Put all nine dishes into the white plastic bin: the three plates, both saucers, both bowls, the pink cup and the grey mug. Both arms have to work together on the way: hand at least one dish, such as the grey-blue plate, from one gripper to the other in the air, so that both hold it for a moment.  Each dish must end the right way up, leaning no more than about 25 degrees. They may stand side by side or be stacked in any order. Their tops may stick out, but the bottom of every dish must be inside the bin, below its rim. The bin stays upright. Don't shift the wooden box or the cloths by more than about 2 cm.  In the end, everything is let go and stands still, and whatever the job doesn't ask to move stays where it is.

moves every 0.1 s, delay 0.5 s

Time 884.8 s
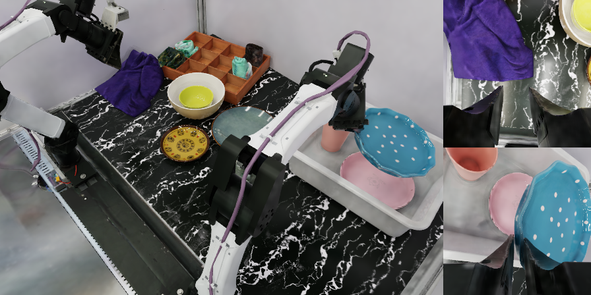C550 R578647392554569548584457466010 L418657469545574550576497436030

R518498533517493502491
R518495533518494501491
R517492533518494499491
R515490532517494498491
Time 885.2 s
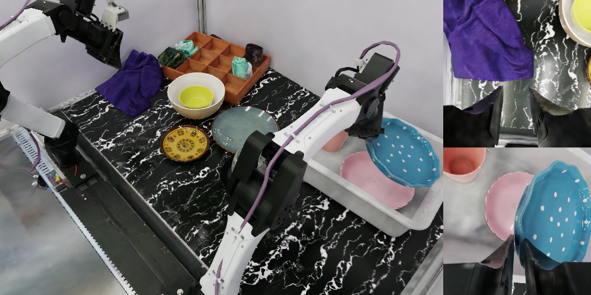C550 R586655393548573548587466464010 L418657469545574550576497436030

R515488533517494497491
R515488533517494497491
R515488533517494497491
R516488533517494497491
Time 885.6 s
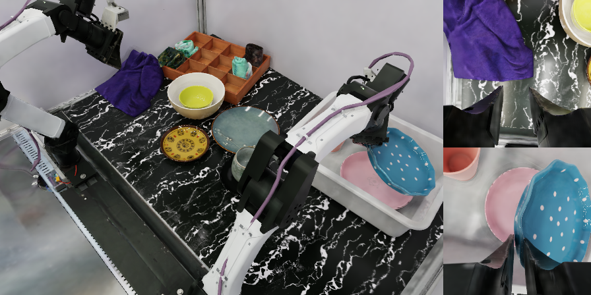C550 R589661393543577548589473464010 L418657469545574550576497436030

R515486532517495496491
R514483533517495496491
R512481532517494495491
R512480533517494495491
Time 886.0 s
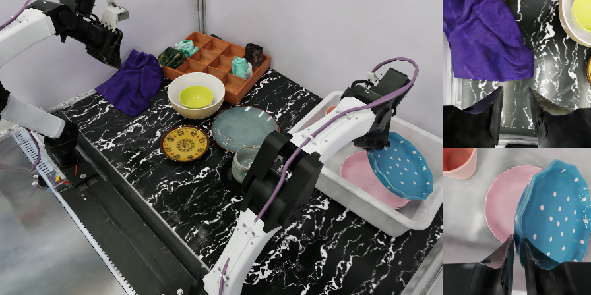C550 R590664392541578548590476463010 L418657469545574550576497436030

R512481532517494495491
R512481532517494495491
R512481532516494495491
R512481532516494494491
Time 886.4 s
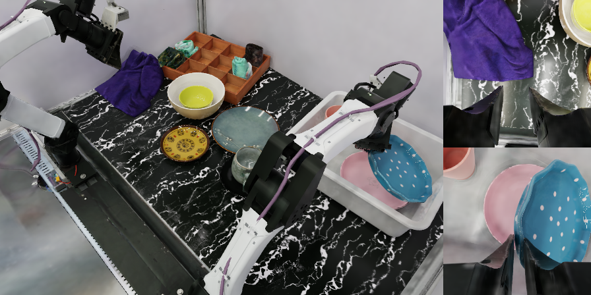C550 R591666392540578548590477463010 L418657469545574550576497436030

R512480532516494494491
R512481532516494494491
R512481532516494495491
R510494539521492496491
R508507546526489498491
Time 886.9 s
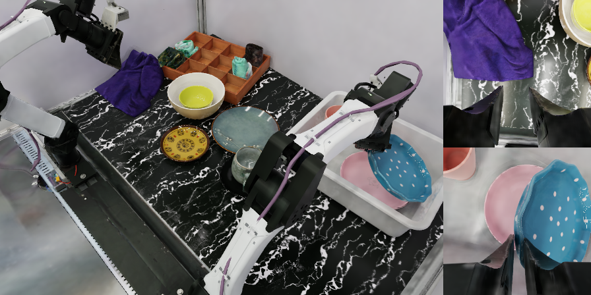C550 R591666393539578548590478463010 L418657469545574550576497436030

R508510547526488498491
R502518545523489499491
R499516544519491497491
R499520544518493496491
R498515540516494496492
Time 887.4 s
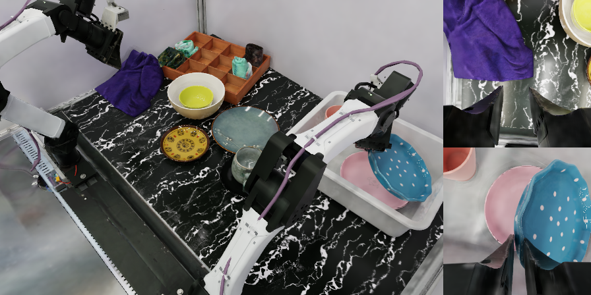C550 R591666393539577550590478463010 L418657469545574550576497436030

R491524535514494499492
R486531532512495501493
R486532529512495502493
R484535526511495504493
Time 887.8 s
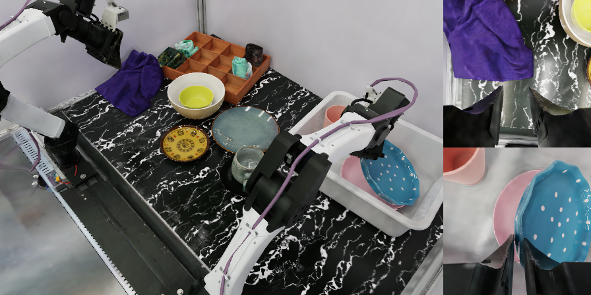C550 R589676397535576555592483465009 L418657469545574550576497436030

R485536524511496504493
R484537524511496505493
R481541523510496507494
R481540521509496509493
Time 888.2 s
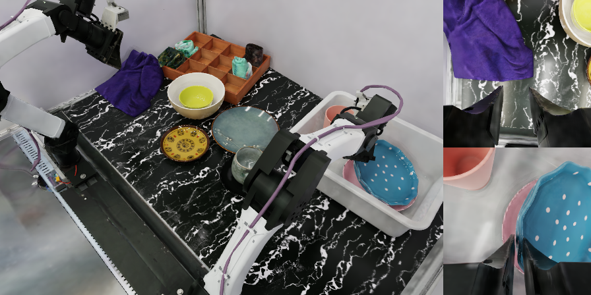C550 R587683400535574557592482466008 L418657469545574550576497436030

R481542519509496510493
R480544517509495511493
R479546516508495511493
R479544515507495512525
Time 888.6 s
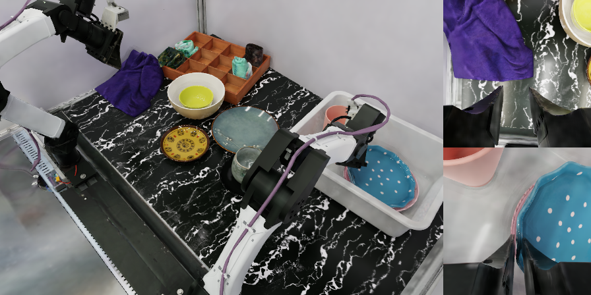C550 R585689400537573557592480466008 L418657469545574550576497436030

R478542515506495513525
R477540515506494513522
R478533514507494512500
R478529515507494511500
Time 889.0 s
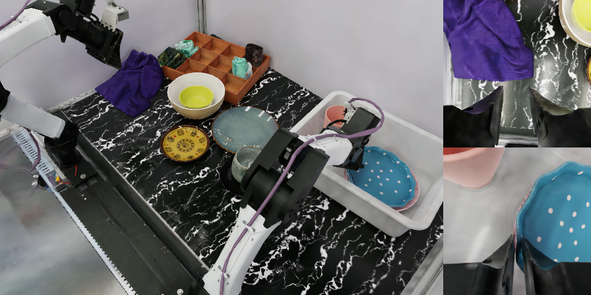C550 R585691401540572557591478464008 L418657469545574550576497436030

R478529514507494511500
R477530514507494512500
R471514511506494512500
R466497508506494512500
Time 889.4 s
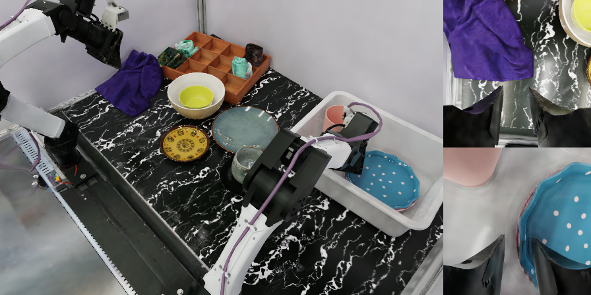C550 R586695401539572557591479464032 L418657469545574550576497436030

R455482509505492511500
R446467511505491510500
R435461517505487506500
R424467521503483505500
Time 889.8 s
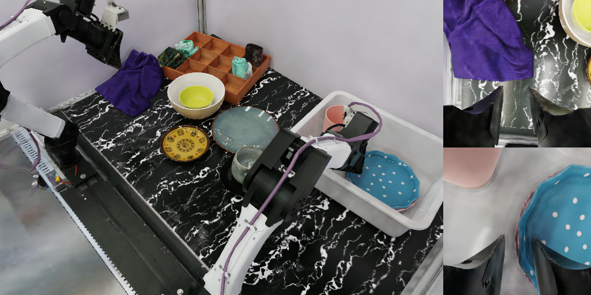C550 R586695402540572557591479464032 L418657469545574550576497436030

R422485518501483505494
R426500514499485506494
R432508511498486506500
R436511510498487505500
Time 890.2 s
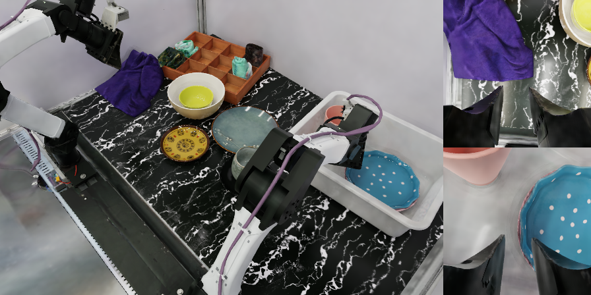C550 R581685401540571558591478465032 L418657469545574550576497436030

R436510511499487504500
R435509511500487504500
R435508513502488503500
R437508516504489503500
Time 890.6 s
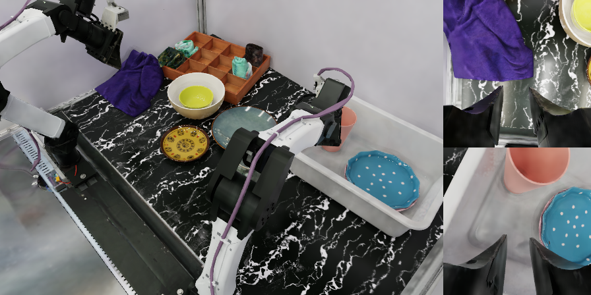C550 R564670405537569563593473474027 L418657469545574550576497436030

R438509517505490503500
R453512517505492504500
R453513517505492504500
R450515515505492504500
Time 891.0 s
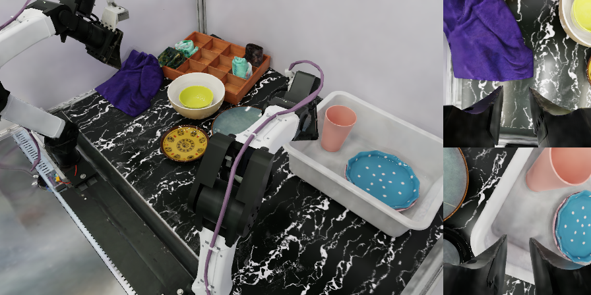C550 R550667406536569563593468482027 L418657469545574550576497436030

R442518514504491504500
R449517514504491505500
R449516514504491505500
R449518513504492504500
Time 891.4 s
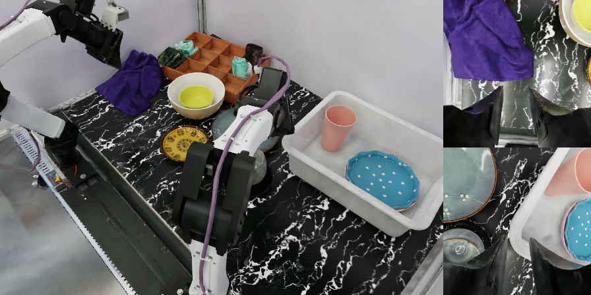C550 R536664407536567565592462489027 L418657469545574550576497436030

R442521511503491503500
R448520512503491505500
R448520511503491505500
R449520510503492505500
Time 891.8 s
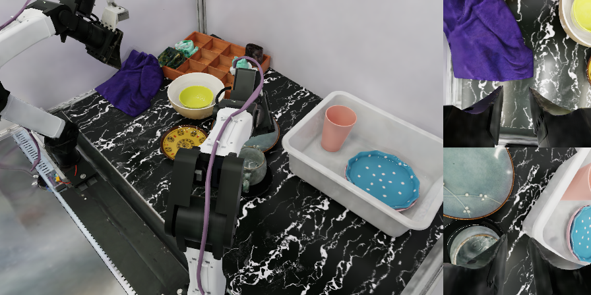C550 R525664408536565567590457494027 L418657469545574550576497436030

R442522509503492503500
R448522510503492505500
R450528509501492505500
R452534508499493504500
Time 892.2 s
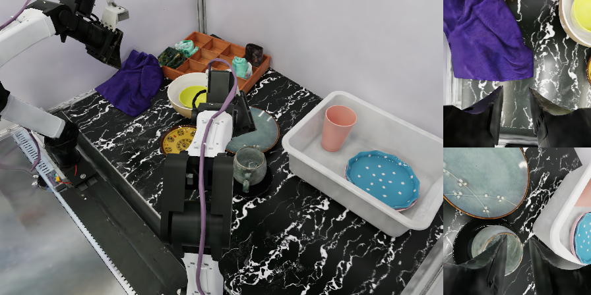C550 R513664409535563569588452499027 L418657469545574550576497436030

R447540507498493503500
R447543507497492504500
R445542508497492503500
R447536509499493503500
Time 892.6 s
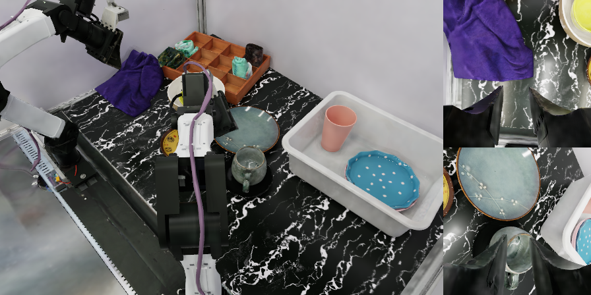C550 R502664409535561571585447503027 L418657469545574550576497436030

R442531511501493502500
R447527511502493504500
R446526512502493504500
R446525512502493503500
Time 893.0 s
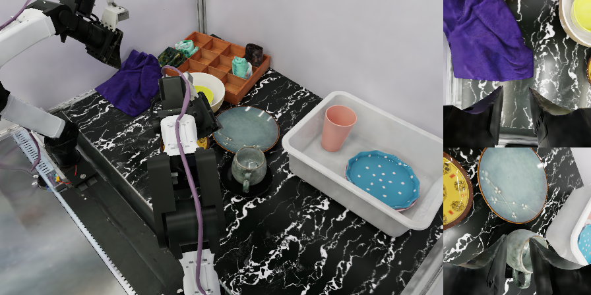C550 R491666410535559573581442507027 L418657469545574550576497436030

R440526512502493502500
R448528510501493503500
R447530508501492502500
R448531508501492501500
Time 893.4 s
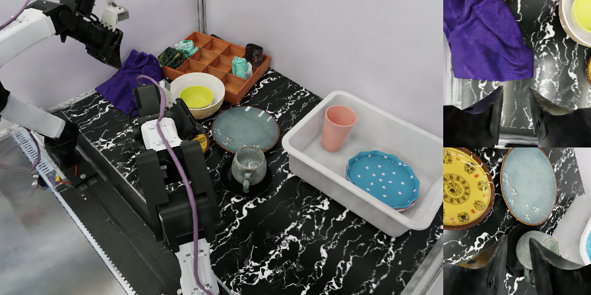C550 R480670410536558574577437512027 L418657469545574550576497436030

R442531510501491499500
R448530509500491501500
R449534508500491500500
R451535508500492499500
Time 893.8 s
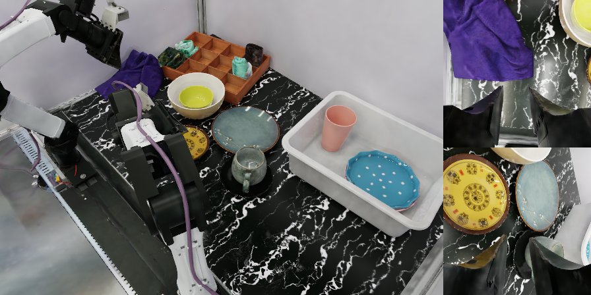C550 R468671411536554576571432515027 L418657469545574550576497436030

R445538510501492497500
R452537507499492499500
R455544507499491498500
R464547510499492498500
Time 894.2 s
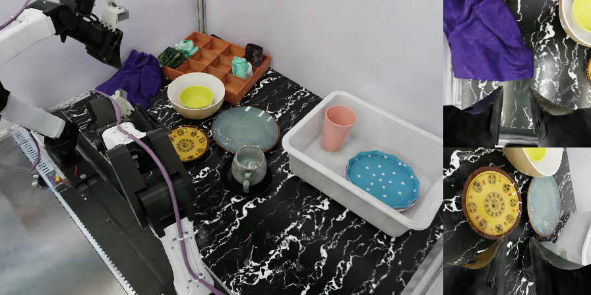C550 R457674412536550579566427517027 L418657469545574550576497436030

R466548513500492498500
R476550512498492500500
R484546508497493503500
R490539507498493506500
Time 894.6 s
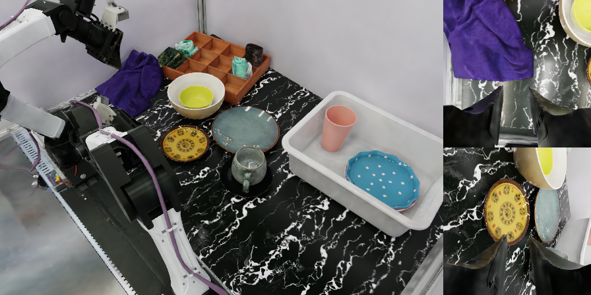C550 R446678414536546581559421518027 L418657469545574550576497436030

R493538505497494507500
R496542503496494506500
R499546502494494505500
R498548501493494505500
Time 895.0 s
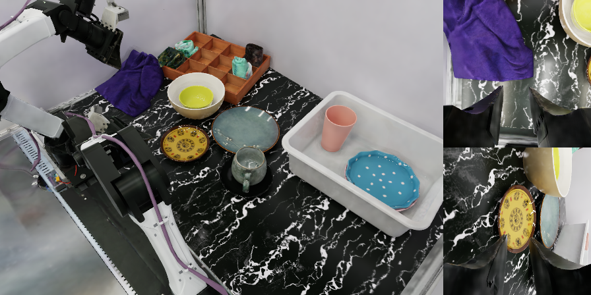C550 R443685416538543582552417519027 L418657469545574550576497436030

R496549500493494505500
R496550500493493506500
R495549499492493506500
R493547498492493506500
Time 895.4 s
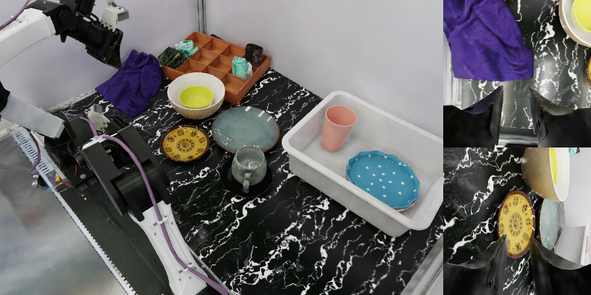C550 R443685418538540583552416517027 L418657469545574550576497436030

R491544499493493506500
R489543498493493506500
R489543498493493506500
R489542498493493507500
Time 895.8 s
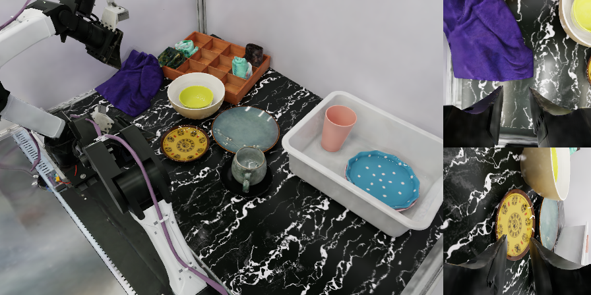C550 R445686419539540583552416517027 L418657469545574550576497436030

R489542498493493507500
R489542498493493507500
R489542498493493506500
R489542497493493506500
R490539497494493506500
R490532497495494506500
R490527499496494507500
R489526499496494507500
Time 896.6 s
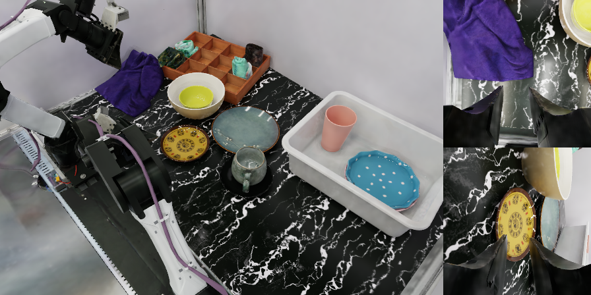C550 R446688419539541583551416517027 L418657469545574550576497436030

R490526499495494507500
R490526499495494506500
R490526499495494506500
R491526498495495506500
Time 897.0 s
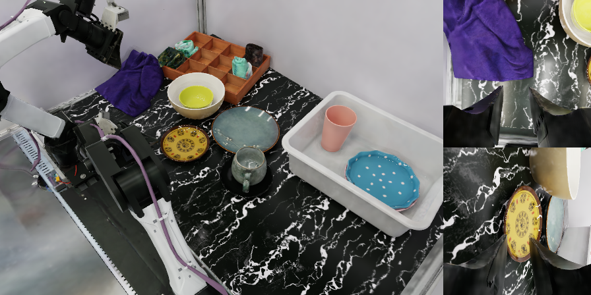C550 R446691419538542582551416520027 L418657469545574550576497436030

R491526498496495506500
R491526499495495506500
R491526498495495506500
R491526498495495506500
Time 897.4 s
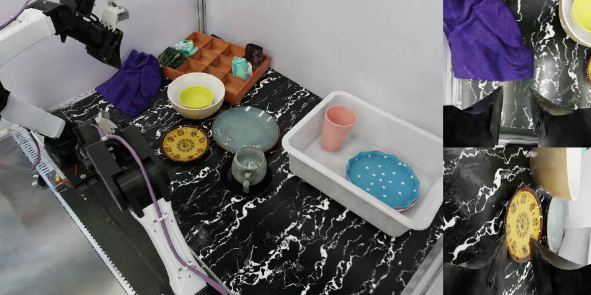C550 R446691419537542583551416520027 L418657469545574550576497436030

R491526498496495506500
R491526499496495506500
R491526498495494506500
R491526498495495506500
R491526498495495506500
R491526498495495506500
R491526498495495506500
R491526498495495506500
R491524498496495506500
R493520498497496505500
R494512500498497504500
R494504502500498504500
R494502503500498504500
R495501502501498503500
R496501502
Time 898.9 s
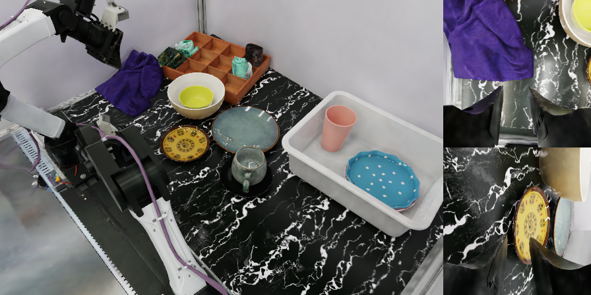C550 R445696418535546582552418524027 L418657469545574550576497436030

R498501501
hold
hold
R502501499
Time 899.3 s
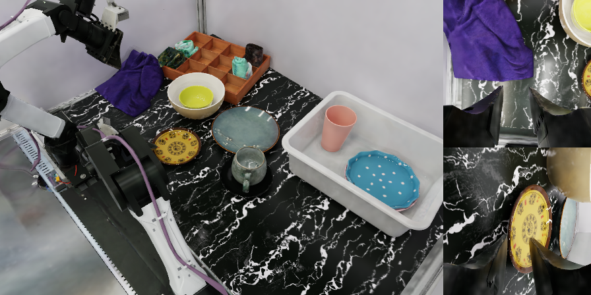C550 R444697418533547582553419525027 L418657469545574550576497436030

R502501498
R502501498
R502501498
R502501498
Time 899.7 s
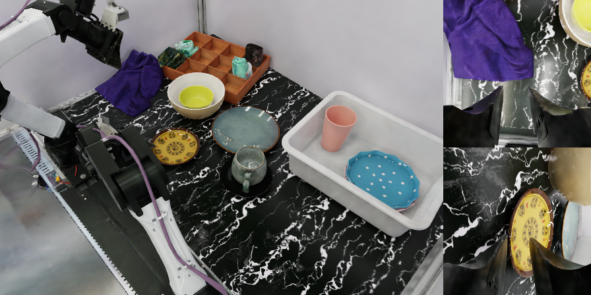C550 R443697419530547583555420525027 L418657469545574550576497436030

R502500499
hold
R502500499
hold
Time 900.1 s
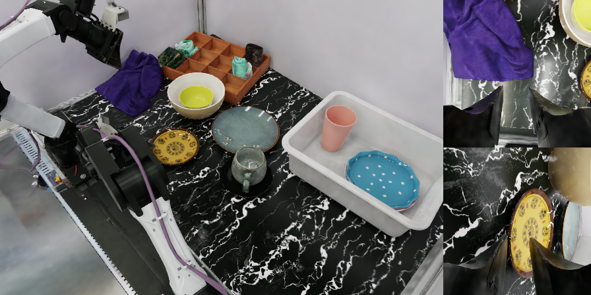C550 R443697419530547583555421525027 L418657469545574550576497436030

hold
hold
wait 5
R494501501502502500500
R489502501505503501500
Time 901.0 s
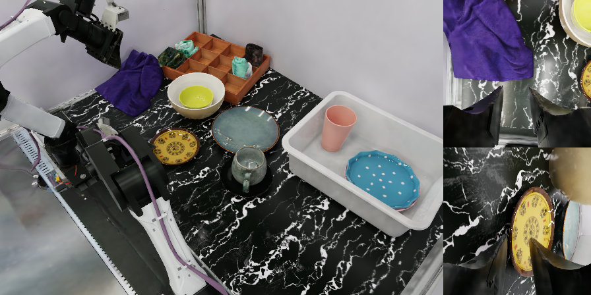C550 R443698419530547583555420525027 L418657469545574550576497436030

R499508502504505498500
R507513503503505497500
R507509507503502500500
R503507509502499503500
R502507508501498504500
R499507506500497503500
R495507503499497503474
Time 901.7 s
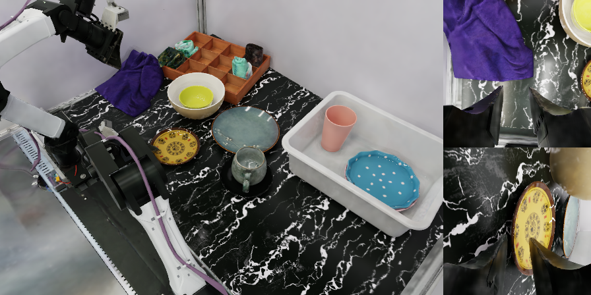C550 R445700418535546581552418524027 L418657469545574550576497436030

R493507502499497502474
R494506502499497502483
R494505502500498502500
R494505502500498503500
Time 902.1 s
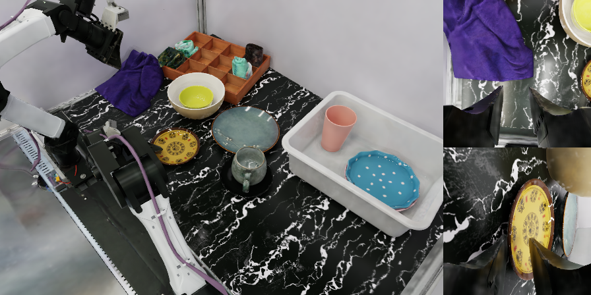C550 R448701419537544582553418520026 L418657469545574550576497436030

R494505502500498503500
R495485504503500502497
R497464505506502501497
R509453499505505501497
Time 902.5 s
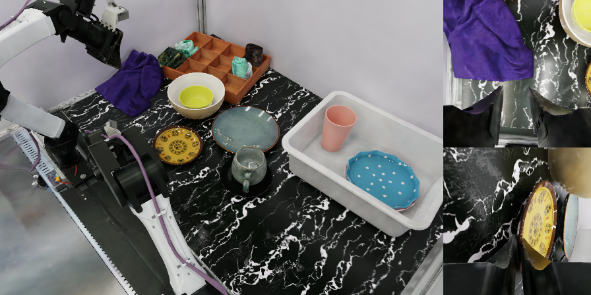C550 R448702420537544582553418521004 L418657469545574550576497436030

R521443493505508501497
R535427492507511502497
R530436495508510502497
R538437493507511500497
R541444492504509499497
R548446489500507498497
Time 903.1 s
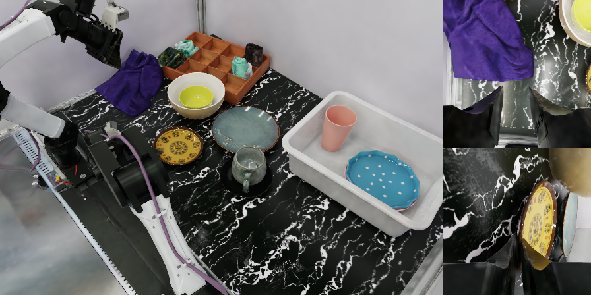C550 R449701418538546581551417523004 L418657469545574550576497436030

R557440489501508498497
R560438491502508499497
R553447491502506499497
R546458491501504500497
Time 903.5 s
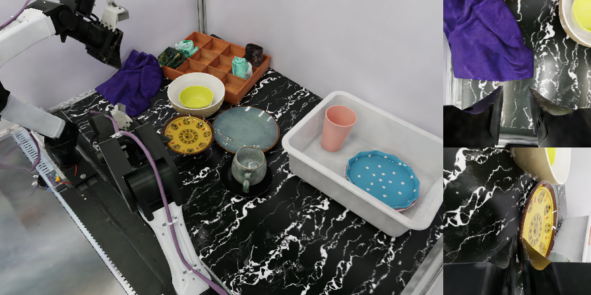C550 R458685417543544579554418516004 L418657469545574550576497436030

R540467492500503500497
R524476495
R525475496501501501497
R527474496502501501497
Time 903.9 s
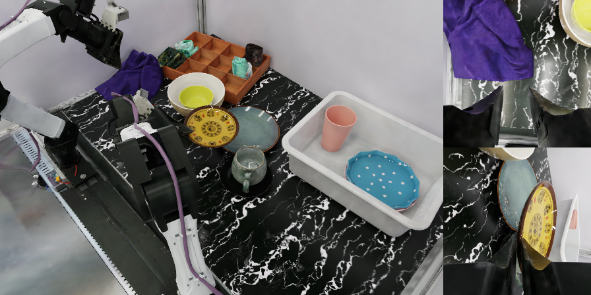C550 R477671415552543574555417510004 L418657469545574550576497436030

R535470495503502502497
R528471496504501502497
R529471496505501502497
R528473497504501502497
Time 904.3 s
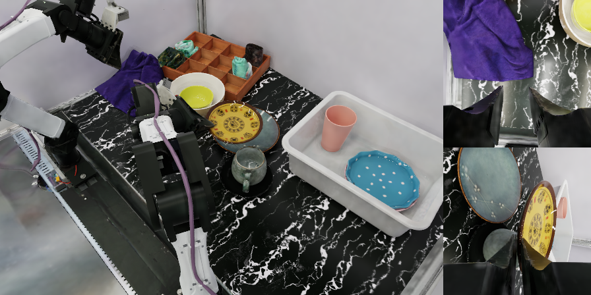C550 R490665412557544569555417507004 L418657469545574550576497436030

R535474496504501503497
R528475498504501502497
R528471499506501502497
R526467502507500502497
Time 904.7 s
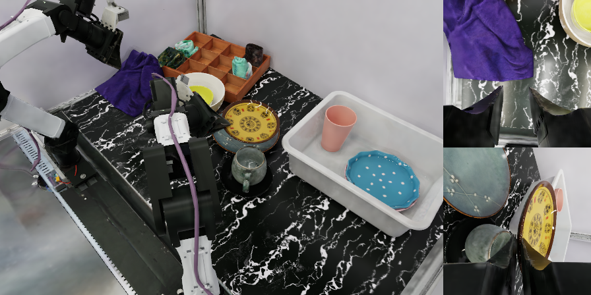C550 R501661410560545566557418505004 L418657469545574550576497436030

R531464503508500503497
R528464504509501502497
R530462504510501503497
R530460506511500503497
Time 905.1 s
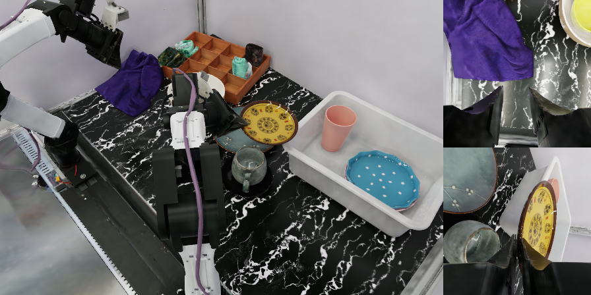C550 R512659408563547562559419502004 L418657469545574550576497436030

R536460506511500504497
R528461506511500502497
R527467507510500502497
R527474510509499502497
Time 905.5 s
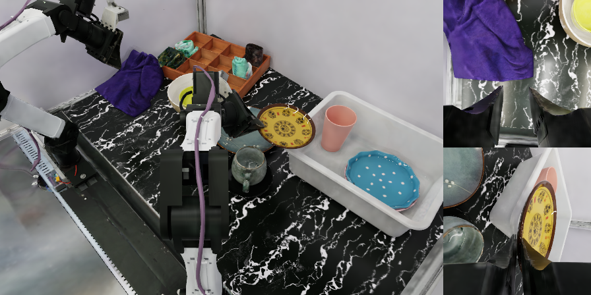C550 R523658406564550558561421500004 L418657469545574550576497436030

R534478511508499504497
R532478511508500502497
R533480511507500503497
R532482511507499503497
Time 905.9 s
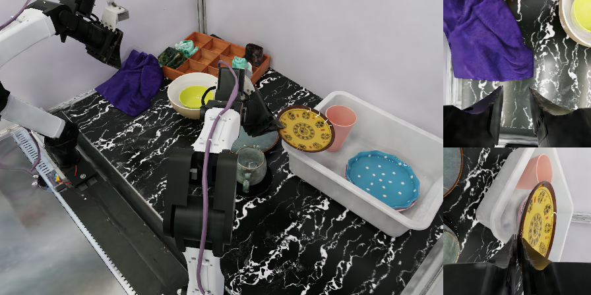C550 R535657403566552555564423496004 L418657469545574550576497436030

R538480511509499504497
R531477511509499502497
R531478511510500502497
R531480513511500503497
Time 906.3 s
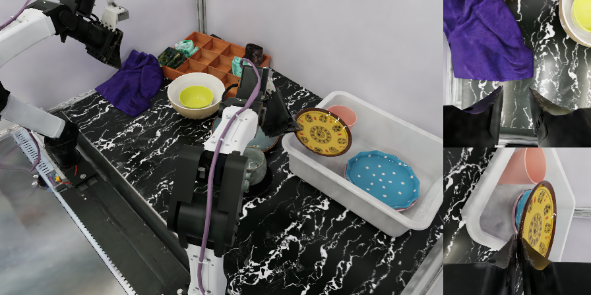C550 R545657401566554552567426492004 L418657469545574550576497436030

R538481513512501505497
R532480511511501503497
R533482510511501503497
R531483512511500504497
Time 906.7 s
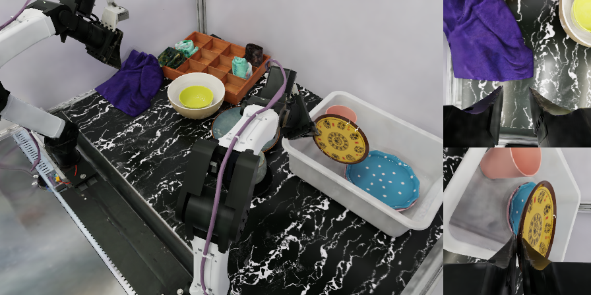C550 R557658399566558549571430488004 L418657469545574550576497436030

R538484513513500505497
R532482512512501503497
R532487510511501503497
R530491512511500504497
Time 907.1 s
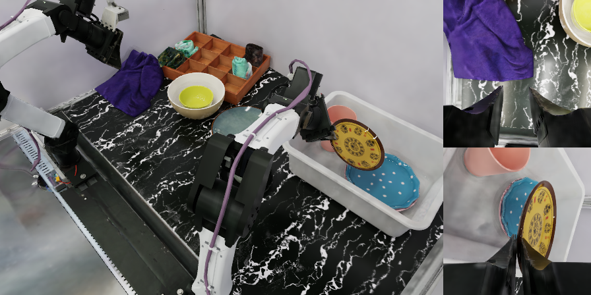C550 R567660397565561546574435483004 L418657469545574550576497436030

R532492515512500504497
R534496512512501504497
R530496510511501503497
R523492514511499502497
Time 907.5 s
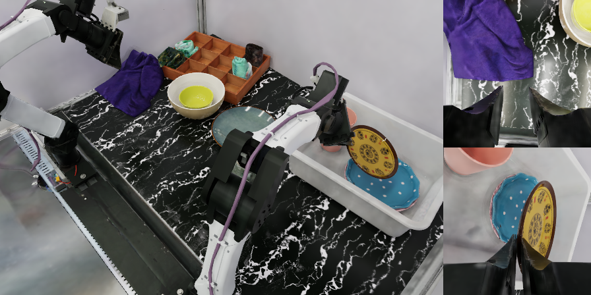C550 R578663395563564545577440478004 L418657469545574550576497436030

R519487517511498501497
R515483519512498499497
R514481519511498498497
R512481518511498498497
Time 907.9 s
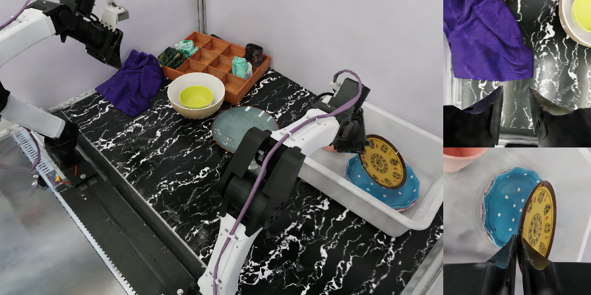C550 R587669393560568543580446473004 L418657469545574550576497436030

R513481519511498497497
R513481518511498497497
R514480518511498496497
R515479519511498496497
